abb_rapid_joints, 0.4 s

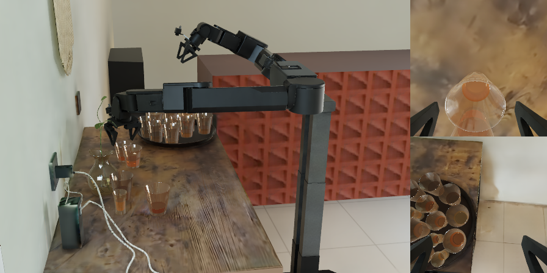R joints -126 85 99 -107 -94 -15 76, 401 -441 309, 64 9 -77, 14 -99 0, 98. L joints 90 2 -104 21 100 -31 -73, 654 20 86, 10 -15 -98, -80 -60 1, 82. Camera 506 1788 737, -9 -94 -34, -100 10 0
T_ROB_R: MoveAbsJ [-126.0,85.1,99.0,-107.3,-94.2,-15.5,75.8], vmax, fine, tool0;
T_ROB_R: g_MoveTo 98.3;
T_ROB_L: MoveAbsJ [89.5,2.0,-103.7,21.0,100.0,-30.5,-73.4], vmax, fine, tool0;
T_ROB_L: g_MoveTo 82.4;

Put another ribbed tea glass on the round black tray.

T_ROB_R: g_MoveTo 99.6;
T_ROB_L: MoveAbsJ [88.6,1.8,-104.1,21.1,99.3,-30.2,-71.9], vmax, fine, tool0;
T_ROB_L: g_MoveTo 82.0;
